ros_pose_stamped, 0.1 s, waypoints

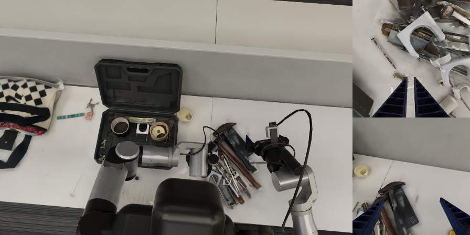R 427 -319 204, 75 22 -62, 26 -97 -3, 103. L 309 -87 37, 14 -10 -98, -60 -80 -1, 13. Camera 49 2 1355, 35 2 -94, 8 -100 1
right_pose: {position: {x: 0.4272, y: -0.3190, z: 0.2035}, orientation: {x: -0.893, y: -0.111, z: -0.429, w: 0.071}}
right_gripper: {position: 0.1034}
left_pose: {position: {x: 0.3087, y: -0.0871, z: 0.0370}, orientation: {x: 0.945, y: -0.315, z: 0.084, w: 0.025}}
left_gripper: {position: 0.0134}

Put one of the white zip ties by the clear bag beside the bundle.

left_pose: {position: {x: 0.3134, y: -0.0867, z: 0.0244}, orientation: {x: 0.942, y: -0.324, z: 0.084, w: 0.026}}
left_gripper: {position: 0.0128}
